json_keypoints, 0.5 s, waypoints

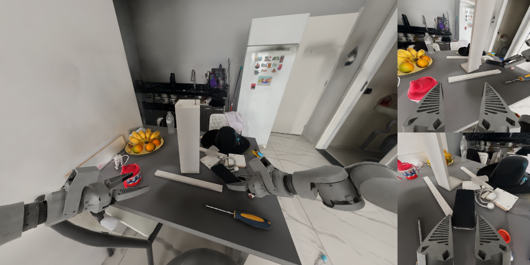R 420 -155 56, 59 43 -69, 59 -81 0, 73. L 373 277 118, 73 -52 -44, -56 -83 5, 119. Base. Camera 39 26 524, 89 -1 -46, 0 -100 0
{"right": {"points": [349.5, -206.9, 138.1, 392.5, -117.8, 55.9, 447.3, -192.7, 55.7]}, "left": {"points": [285.7, 339.8, 171.0, 334.2, 219.8, 121.4, 411.9, 334.6, 113.9]}, "base": [0.0, 0.0, 0.000]}

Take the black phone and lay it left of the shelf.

{"right": {"points": [352.7, -213.3, 173.8, 408.2, -135.6, 96.8, 442.9, -173.7, 100.6]}, "left": {"points": [285.8, 340.0, 170.8, 334.4, 220.0, 121.2, 412.0, 334.9, 113.7]}, "base": [-0.1, 0.1, -0.001]}
